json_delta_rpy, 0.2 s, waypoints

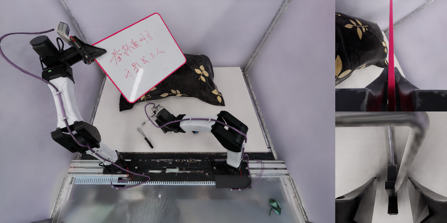R 254 54 20, 49 35 -80, 66 -75 7, 46. L 420 317 457, 73 -69 -3, -42 -48 77, 3. Camera -111 13 855, 49 3 -87, 1 -100 -3

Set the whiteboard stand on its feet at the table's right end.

{"right": {"position": {"x": 7.1, "y": 2.3, "z": -3.2}, "rotation": {"roll": 0.1, "pitch": -0.4, "yaw": -0.2}, "grip": 0.53}, "left": {"position": {"x": 4.1, "y": 2.0, "z": -5.2}, "rotation": {"roll": -0.4, "pitch": 0.7, "yaw": 0.1}, "grip": 0.00}}
